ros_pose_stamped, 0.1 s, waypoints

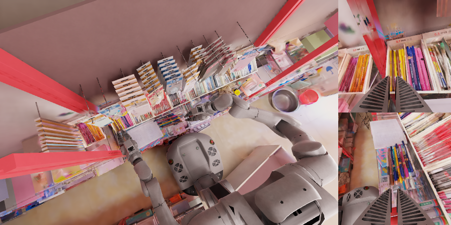R 390 12 291, 13 55 -82, 98 -20 2, 13. L 482 450 328, 89 23 -38, 14 -96 -25, 14. Camera 251 209 1310, 21 -10 -97, -41 -91 0
right_pose: {position: {x: 0.3896, y: 0.0120, z: 0.2909}, orientation: {x: -0.736, y: -0.608, z: -0.236, w: 0.180}}
right_gripper: {position: 0.0127}
left_pose: {position: {x: 0.4817, y: 0.4501, z: 0.3276}, orientation: {x: -0.832, y: 0.008, z: -0.537, w: 0.143}}
left_gripper: {position: 0.0144}

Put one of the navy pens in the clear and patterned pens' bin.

right_pose: {position: {x: 0.4272, y: 0.0494, z: 0.2943}, orientation: {x: -0.705, y: -0.667, z: -0.188, w: 0.151}}
right_gripper: {position: 0.0140}
left_pose: {position: {x: 0.4814, y: 0.4500, z: 0.3278}, orientation: {x: -0.832, y: 0.005, z: -0.536, w: 0.144}}
left_gripper: {position: 0.0143}
